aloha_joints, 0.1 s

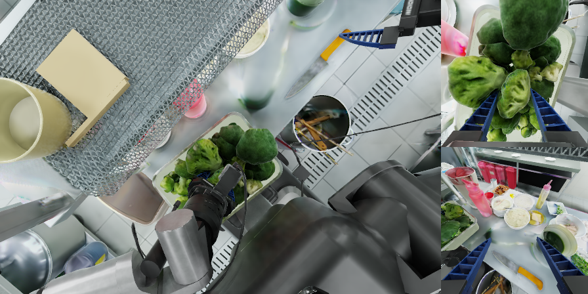R joints 44 -58 -68 -96 56 -83 27, 234 -509 289, 70 40 -59, 49 -87 0, 102. L joints -92 43 -83 -140 -110 -66 -129, 179 -29 130, 2 -31 -95, -99 -14 3, 65. Camera 255 -118 752, -2 1 -100, -74 -67 1
[-1.604, 0.759, -1.448, -2.435, -1.912, -1.156, -2.251, 0.64, 0.765, -1.004, -1.178, -1.668, 0.974, -1.442, 0.476, 1.00]

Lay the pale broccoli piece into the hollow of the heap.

[-1.604, 0.759, -1.448, -2.435, -1.913, -1.156, -2.251, 0.57, 0.765, -1.004, -1.178, -1.668, 0.974, -1.442, 0.476, 1.00]
